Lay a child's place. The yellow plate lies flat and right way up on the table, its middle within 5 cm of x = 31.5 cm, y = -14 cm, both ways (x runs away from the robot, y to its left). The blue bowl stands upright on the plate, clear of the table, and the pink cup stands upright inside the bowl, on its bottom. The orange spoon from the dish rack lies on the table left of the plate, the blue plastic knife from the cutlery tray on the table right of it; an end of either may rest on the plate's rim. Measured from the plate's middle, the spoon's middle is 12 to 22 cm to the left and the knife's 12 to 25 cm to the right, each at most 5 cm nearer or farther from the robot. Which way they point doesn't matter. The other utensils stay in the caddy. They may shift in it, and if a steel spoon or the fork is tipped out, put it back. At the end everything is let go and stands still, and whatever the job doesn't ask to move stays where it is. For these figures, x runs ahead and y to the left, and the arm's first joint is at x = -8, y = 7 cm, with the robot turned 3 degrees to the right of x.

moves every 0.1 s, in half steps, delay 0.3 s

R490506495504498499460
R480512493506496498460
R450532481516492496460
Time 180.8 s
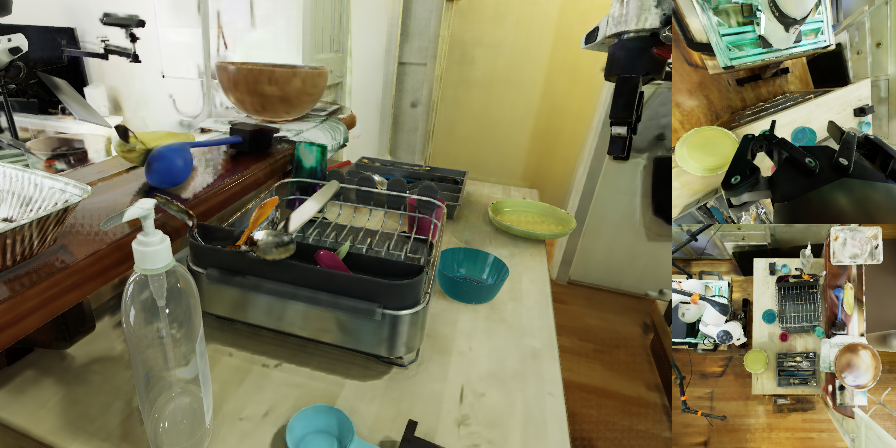C526 R604545404494595469438472426089e688450340

R421548473524488495460
R392568460533484492469
R377580453538482487480
R367586450542480486490
R364590454544478485500
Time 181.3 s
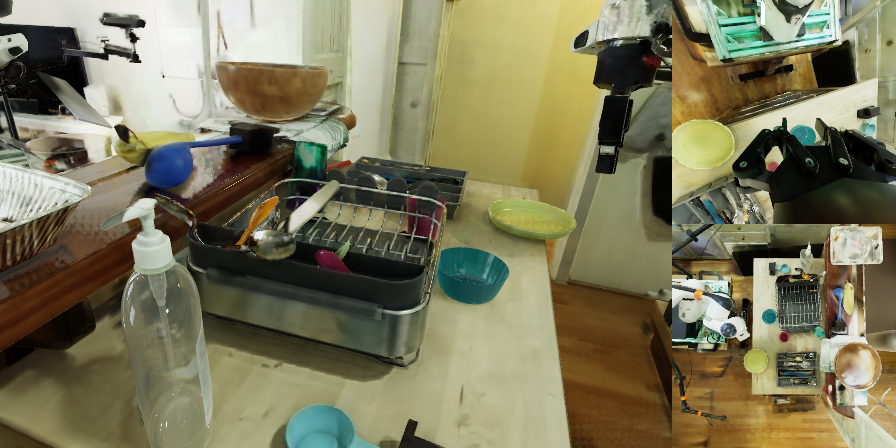C526 R599548402496596474441476423055e687449340

R364590458544478485500
R362590459544478485500
R366582464540480487500
R369576467534482489500
R393558477525486493500
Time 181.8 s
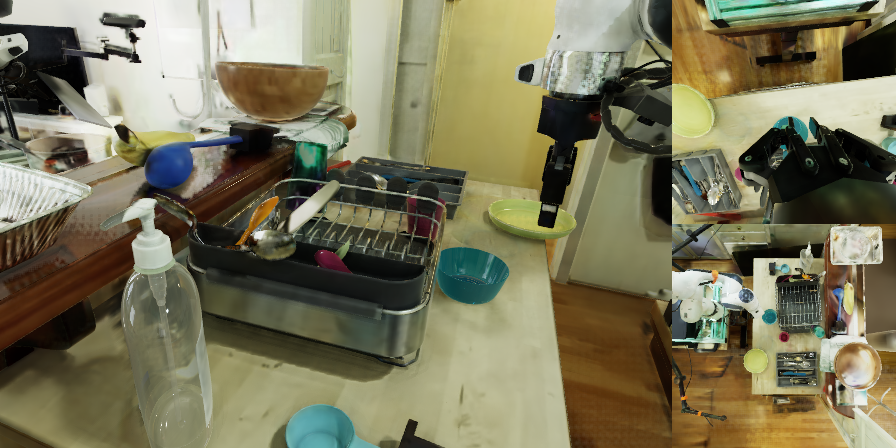C526 R574564390505600502453504412034e669444346

R416544487518490495500
R444524498510496498500
R464510505506498500500
R477500507
R483494506
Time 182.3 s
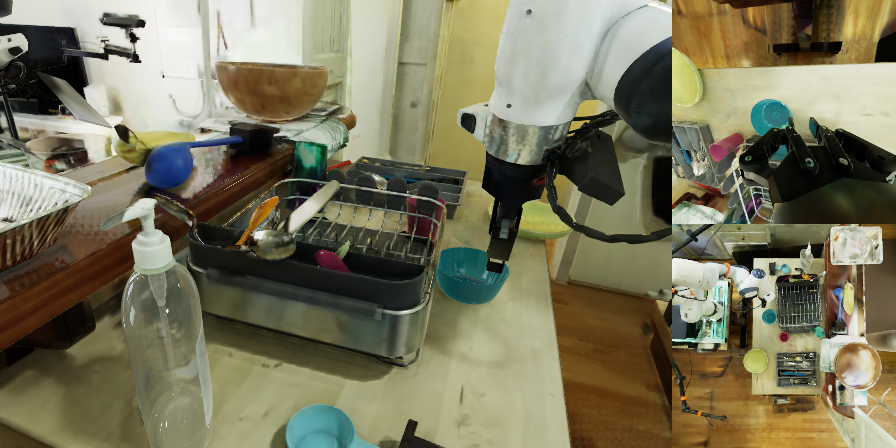C526 R557576384510597521463524410034e646443352

R488494507
R490494506
R491496505
R494498502
hold
